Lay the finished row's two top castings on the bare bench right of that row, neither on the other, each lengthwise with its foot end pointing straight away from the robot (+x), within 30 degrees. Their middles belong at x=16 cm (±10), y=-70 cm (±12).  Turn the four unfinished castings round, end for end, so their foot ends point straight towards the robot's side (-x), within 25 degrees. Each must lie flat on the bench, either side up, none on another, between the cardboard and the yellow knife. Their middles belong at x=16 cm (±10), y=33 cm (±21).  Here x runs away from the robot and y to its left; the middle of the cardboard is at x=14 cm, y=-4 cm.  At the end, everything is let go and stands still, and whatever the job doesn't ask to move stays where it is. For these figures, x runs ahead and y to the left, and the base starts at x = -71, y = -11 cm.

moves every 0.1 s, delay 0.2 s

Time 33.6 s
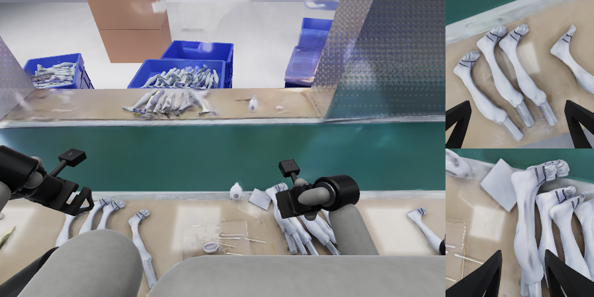C546 R546645334491591541597499523041e571610244 L404631324507597525596500472090e417574234

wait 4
R500507503
R500514507
R499525511
R498530513
R499529507e496500501
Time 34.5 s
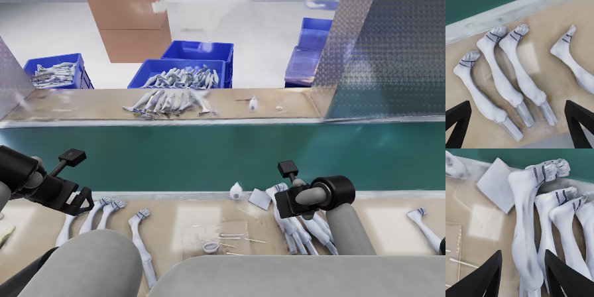C546 R546649336492591541597499522041e572610245 L404631324507597525596500472090e417574234

R500523503e492501497
R496513501
R495512498
R497506499500499501460
R497502499500499501460
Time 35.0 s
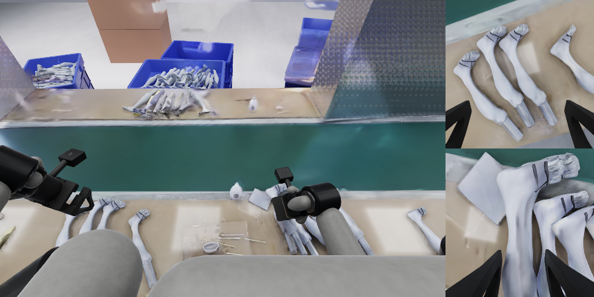C546 R547660339493591541597497523041e572610245 L404631324507597525596500472090e417574234

R497500500500499502473e496500498
R497500500500500502473
R497501498499500502473
R498498496
R499493498
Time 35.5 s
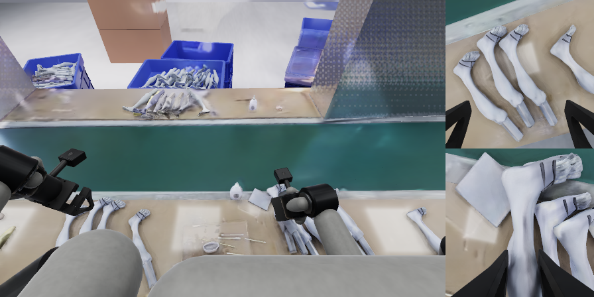C546 R547660340492590542597497523028e571610245 L404631324507597525596500472090e417574234

R499482499
R500472501
R500471503
R501477503
R501486504
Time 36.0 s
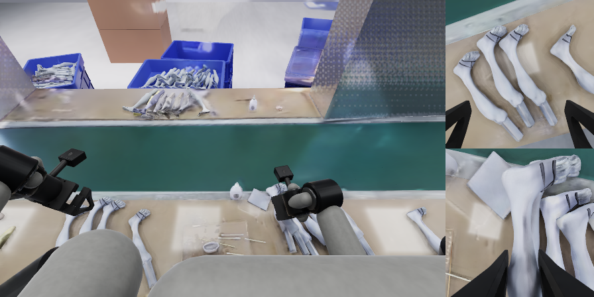C546 R546655337491592539597500524028e570610245 L404631324507597525596500472090e417574234

R501492505
R501496503
R502496503
R502496503
R501496503
R501496503
R501497502
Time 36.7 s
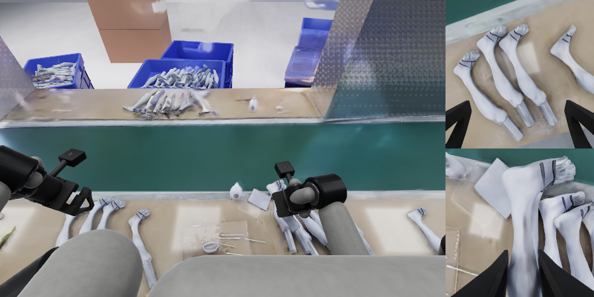C546 R545651337490591539597500524028e570610246 L404631324507597525596500472090e417574234

R501498501
hold
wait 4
R506498499
R512497499
R529496496500501500490
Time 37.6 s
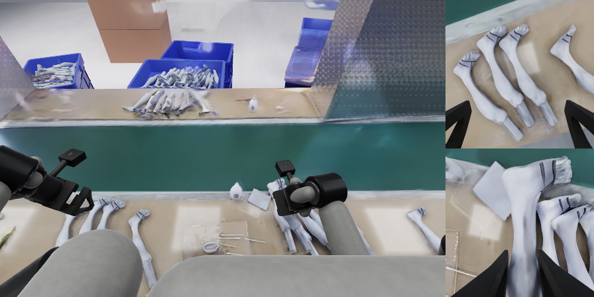C546 R546650338491591540597499524028e570610246 L404631324507597525596500472090e417574234

R541497493500502500490
R556499491
R557503487499501500490
R562503488499502499490
R559502489500502500490
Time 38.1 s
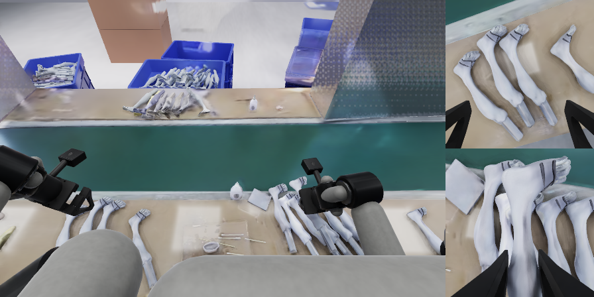C546 R566648338492591542598499520028e580607243 L404631324507597525596500472090e417574234

R558502489500501500490
R560504488499502500490
R561505488
R561504489499502500490e531475489
R561504489e529474491
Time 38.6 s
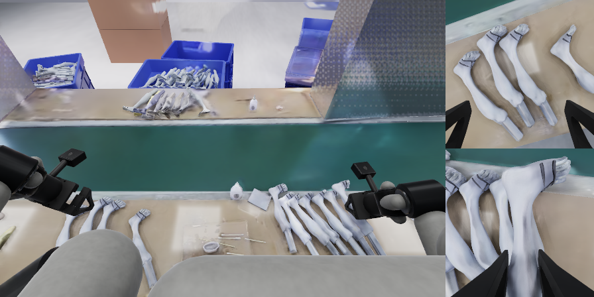C546 R598647334495590543599499515028e595600236 L404631325507597525596500472090e417574234

R564503489499502499490
R561506489499502500490
R559509490499503500490
R546519492
R537526494
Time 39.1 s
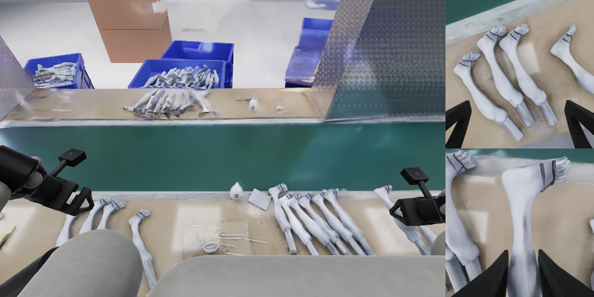C546 R629648331496590543599500510028e606591233 L404631324507597525596500472090e417574234

R518530497
R507528500
R502522502
R502517503
R504511501
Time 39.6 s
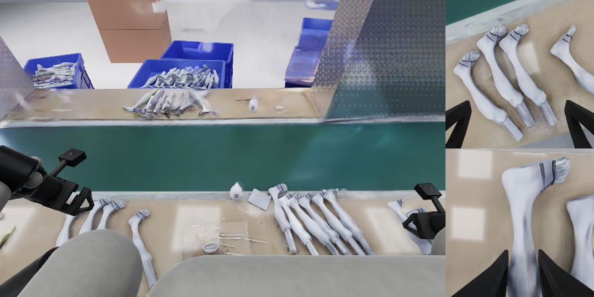C546 R641662328496591541600500510028e609589236 L404631325507597525596500472090e417574234

R502507501
R503503501501501498524
R502502500501501498524
R501501500500501499522
R501501499500500499505
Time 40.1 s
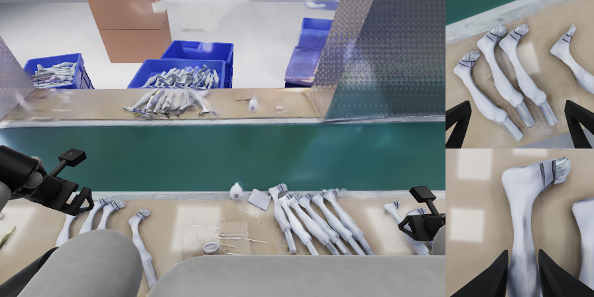C546 R642666329496591542600500509037e608590237 L404631324507597525596500472090e417574234

R502501499
R501502498
hold
hold
hold
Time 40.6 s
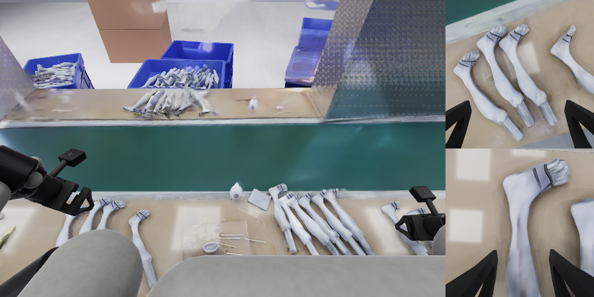C546 R642666329497591542600499509049e608590237 L404631324507597525596500472090e417574234

hold
hold
R501495500 L499501500499504501466
R501490500 L498502499499508501466
R500479499 L494505496497518501479
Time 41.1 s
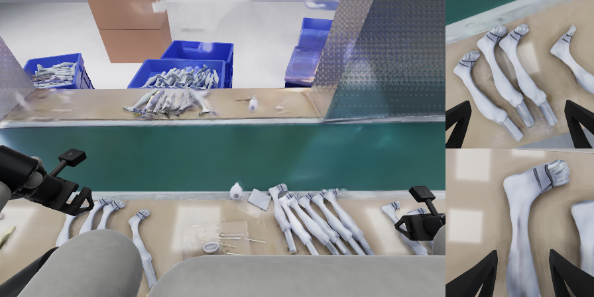C546 R642666329497590543600499509049e608590237 L404631325507597525596500471083e417573233

R500468499 L490509494496525502500
R497457499 L488514491495532504500
R493453498 L489516489494537504500
R481459496501499502540 L488517488494539504500
R470468494501499502540 L487516489495539505500e501504500
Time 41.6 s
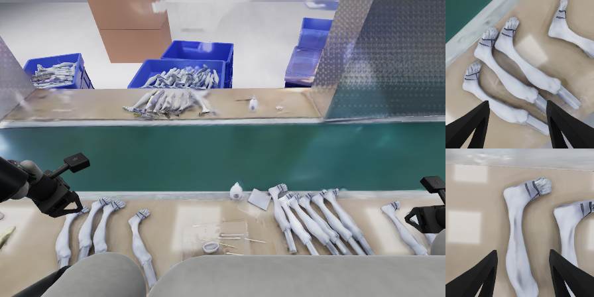C546 R643651330499590543600497508049e609588234 L400634324513598518576502435054e414568232

R460478490501500503527 L486514491497538505500e501506503
R458482488502501503508 L487512493498537504500
R470486491 L484507497500538505500
R480491493 L485508498500539506500
R492495496 L485509498501539506500e494487523
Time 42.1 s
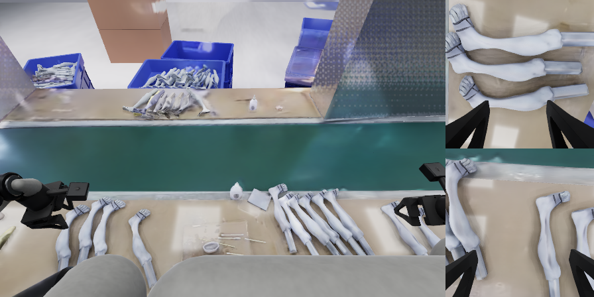C546 R628636327497588547600498510088e606589228 L394642318512599502516500401054e414567233

R497498497 L484509498502539506500e493482527
R499499498 L485505502505538505500
R499499498 L483502503505539506500
R499499498 L483502503505540505500e498458546
R499499498e505503498 L485501508507540503500e501471539
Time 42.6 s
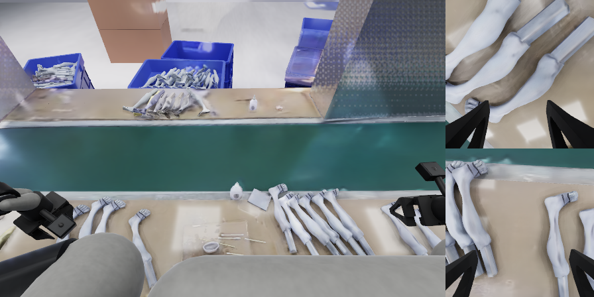C546 R625635326497588547600498509088e604591226 L387651314502600498448499414054e410558246

Re505503498 L488496514508543502500e502478531
R501502500 L489495515508542502500e502487523
R499504498 L494495514506529501500e500491514
L498497513505515500500e498495508
L501499509503505499500e496497503
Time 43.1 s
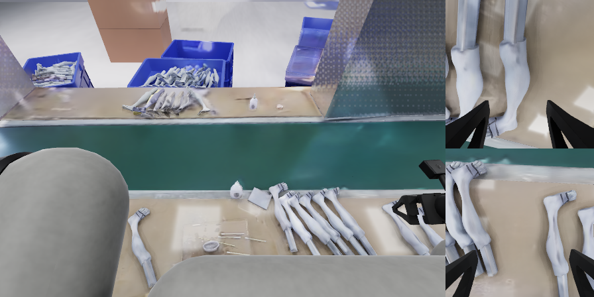C546 R625633326498588547600498508088e605590226 L381653311497600504409499459054e411548259

L500501504e495498501
R499501502e502496498 L500501504e494499500
R497503501e500491497 L499501504e495499500
R503497500e498490497 Le495496500
R502495500e497494498 L502501498e495496500
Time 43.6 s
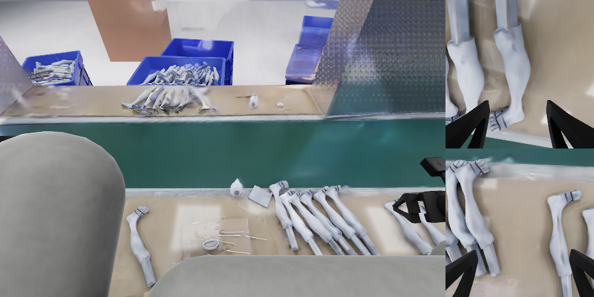C546 R622633323497588547600500507088e603591224 L378651317497600508405500469054e409546262

R501496501e497494498 Le495496500
Re497495498 Le495497500
Re497495498 Le495497500
Re496495498 Le495496500
Re496495498 Le495496500
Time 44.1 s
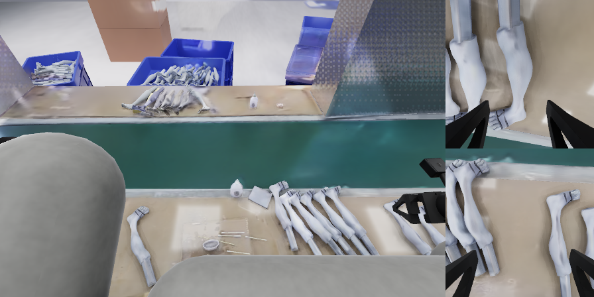C546 R625632323497588547600499507088e605589223 L381651315498600508405500469054e411546261

Re496496498 Le494496499
Re496496498 Le494496499
Re496496498 Le495495500
Re496496498 Le495495500
Re496496498 Le495495500
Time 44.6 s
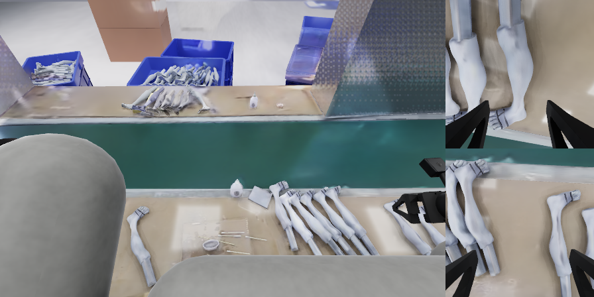C546 R624632323497588547600499507088e605589223 L381651315498600508405501469054e411546261

Re496496498 L499497502e494495500
Re496496498 L500498501e494495500
Re496496498 Le495495500
Re496496498 Le495495500
Re496496498 Le495495500
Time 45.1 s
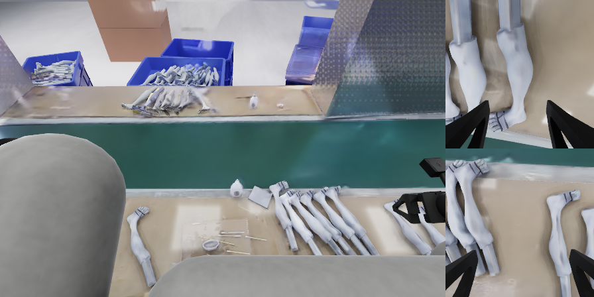C546 R625632323497588547600499507088e605589223 L381651315498600508405500469054e411547261

L499506500
L499513500
L501524499499499500500
L503532498
L505533496
L506529496
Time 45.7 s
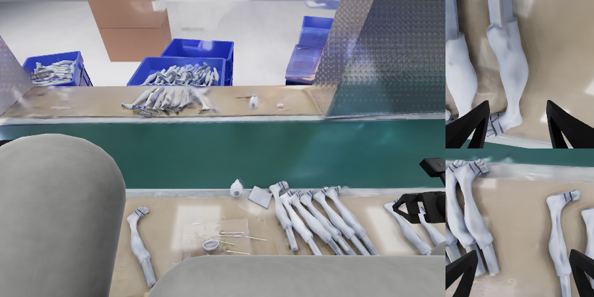C546 R625632323497588547600499507088e605589223 L379656316496600508405498468054e412551263

L505518499
L504511499
L502505500500499500460
L500502499500499500460
L501501499500499500460
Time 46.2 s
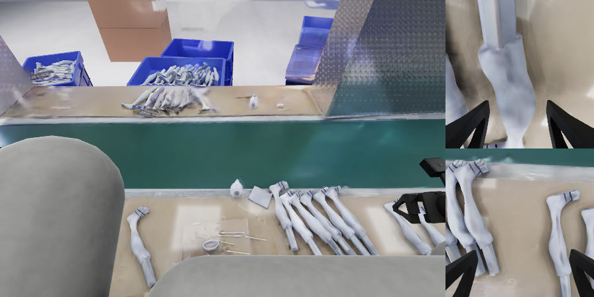C546 R625632323497588547600499507088e605589223 L380666315497600507405499468048e415560265

L501501499500500500470
L501501499500500500470
L500501499500500500470
L500496499
L501491499
L500478499
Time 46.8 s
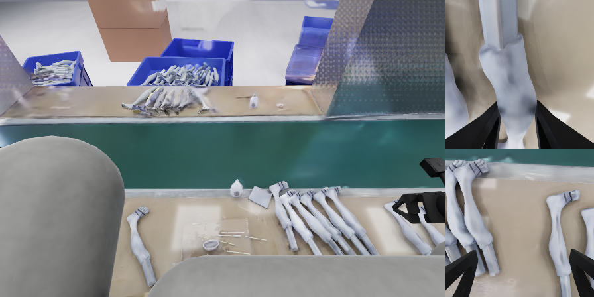C546 R625632323497588547600499507088e605589223 L380666315497600507405499468032e415560265

L496466500
L493466500e490473489
L492468502e493477491
L496483499
L499496493
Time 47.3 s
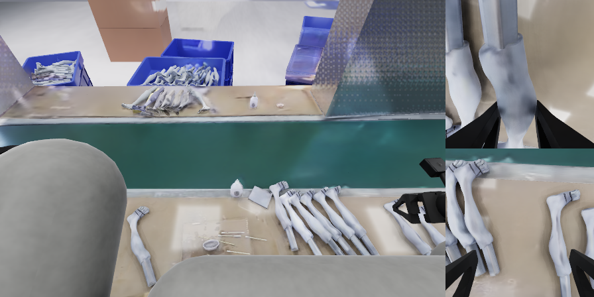C546 R625632323497588547600499507088e605589223 L380656316497600509405500468032e412552262

L501500495
L501500497
L501499498
L501499498
hold
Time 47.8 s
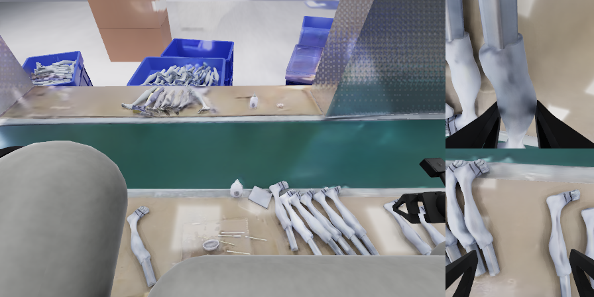C546 R625632323497588547600499507088e605589223 L379653316496600508405499468032e411549261

hold
hold
hold
L500497500500495500490
L500496500500491500490
L497495499500482500490
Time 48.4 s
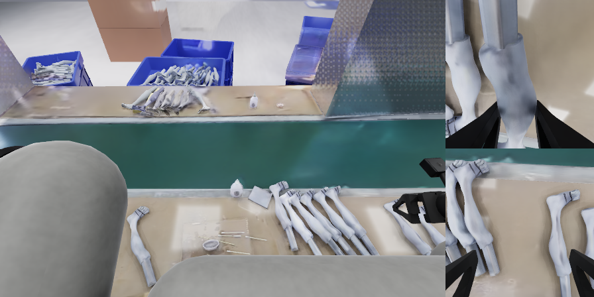C546 R625632323497588547600499507088e605589223 L380653315497600507406499467032e411549261

L494492502501474501490
L493492503501466501490
L490493503501461502490
L490493504501459502490
L490493504501460502490
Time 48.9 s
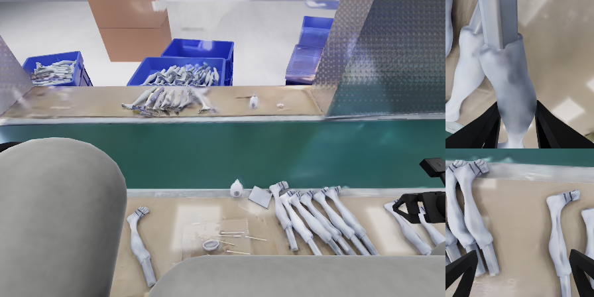C546 R625632323497588547600499507088e605589223 L382654314497600504429501430032e411545260

L491493504501460502490
L494494504501460502490
L494495503500460502490
L493494503500460502490
L494494503501460501490
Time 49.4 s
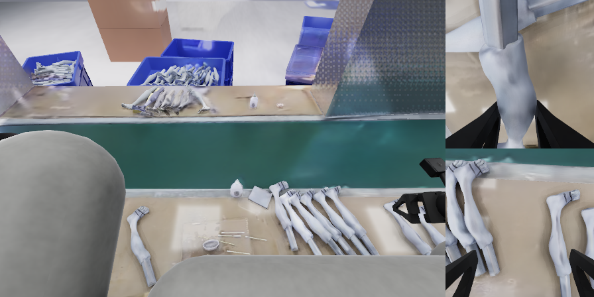C546 R625632323497588547600499507088e605589223 L379653314494600500495500400032e411541259

L496495503501460501490
L496497502500460501490
L499498504500460500490
L499498504501460500490
L497496506501460502490
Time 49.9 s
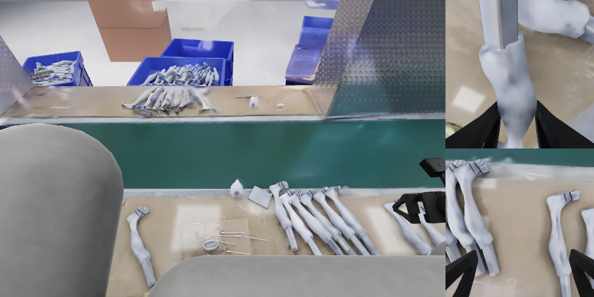C546 R625632323497588547600499507088e605589223 L377652313495600495563499422032e411540260

L494496505500460502490
L497498505501460501490
L498499504501462501490
L498500501499464501490
L498508500499473501490
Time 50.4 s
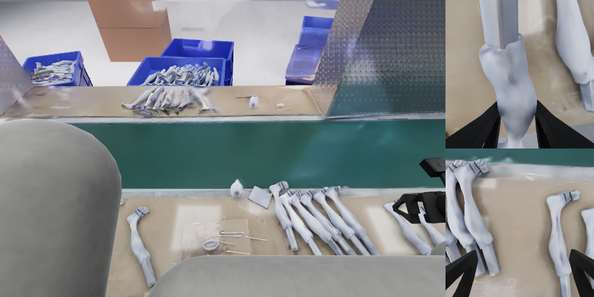C546 R625632323497588547600499507088e605589223 L377652315500600494599499484032e413546265

L500516499499482501490
L502523499499491500490
L502529495498496500490
L501526496
L503521498
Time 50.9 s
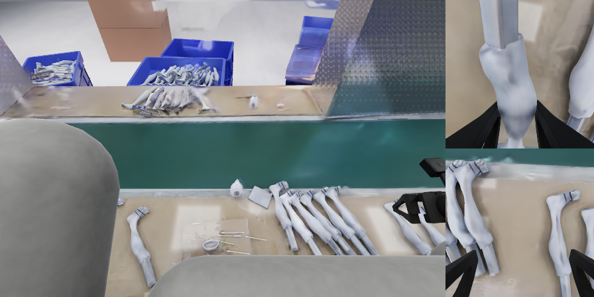C546 R625632323497588547600499507088e605589223 L376658316501600494598500520032e416555270

L501512501
L500507500
L499503499500500501524
L498500500500500501524
L497500499500500501522
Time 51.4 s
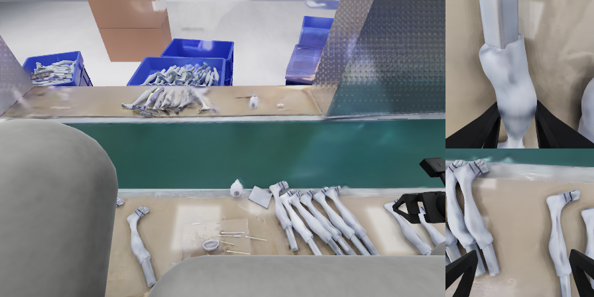C546 R625632323497588547600499507088e605589223 L377666315502600493598500520032e420562274

L498499500500500500505
L498500498
L498500498
L499499500
hold
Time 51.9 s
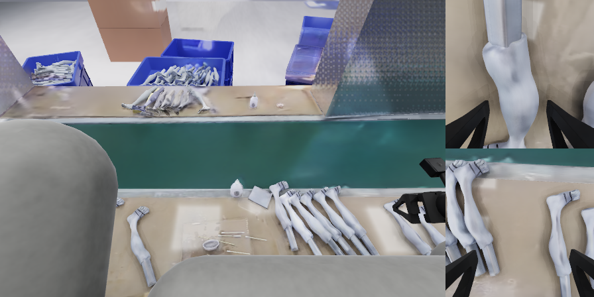C546 R625632323497588547600499507088e605589223 L376666315502600494598500520055e420562274

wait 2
L500495500
L500492500
L499483500
L497476498
L498467498500500502484
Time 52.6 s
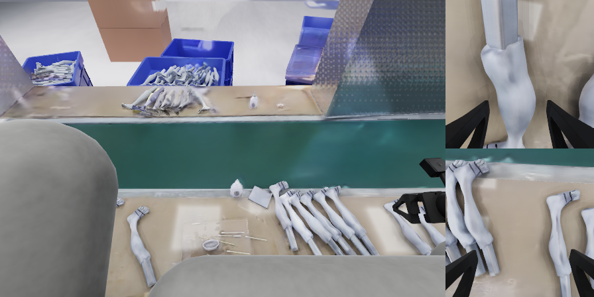C546 R625632323497588547600499507088e605589223 L377665316502600494598499520055e419561273

L499463498500500502484
L510471507504503502492
L520482513507505503500
L532493520510507502500
L537500519511507502500
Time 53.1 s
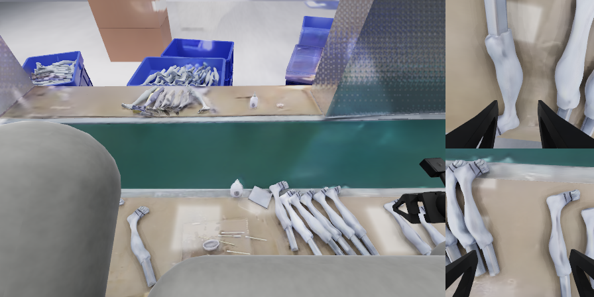C546 R625632323497588547600499507088e605589223 L380651318500600499599500517038e414550267

L527502512508505502500
L516500506505503501500
L503499501
L499499498
L500500497
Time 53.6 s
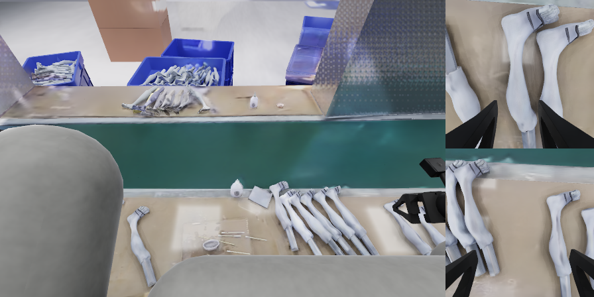C546 R625632323497588547600499507088e605589223 L394651328499599514600500507039e412546263

L500500497
L500500497
L500500497
L500500498
hold
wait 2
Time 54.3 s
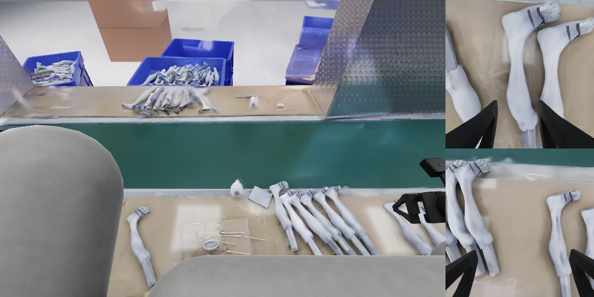C546 R625632323497588547600499507088e605589223 L394651327499599514600500507039e412546263

L500506499
L499513499500499500500
L500525499
L500532499
L503530500
L505526501
L503516503
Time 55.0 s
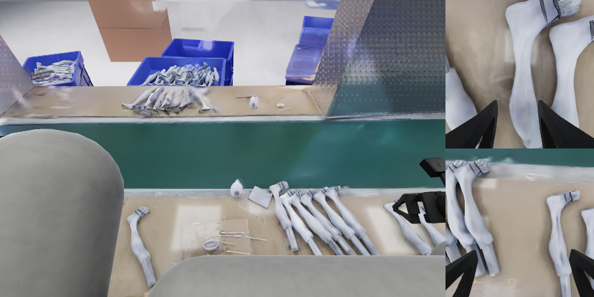C546 R625632323497588547600499507088e605589223 L393661326497599514600502509039e413553264

L502510503
L502504502500500499462
L501501502500500499462
L501500501500500499470
L501500501500500500470
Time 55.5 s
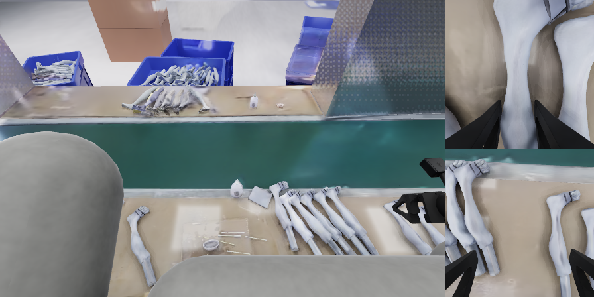C546 R625632323497588547600499507088e605589223 L394667326498599513600501509031e415558266

L502500501500500500470
L502495501
L502490501
L501477501
L496466499
L493464501
L491468503
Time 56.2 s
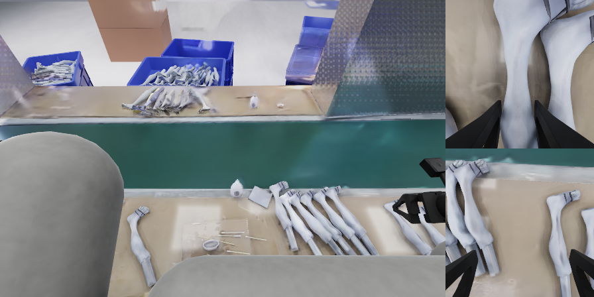C546 R625632323497588547600499507088e605589223 L396664326500599514600498508031e414556265

L494482501
L497492499
L499497498
L499497499
L499497499
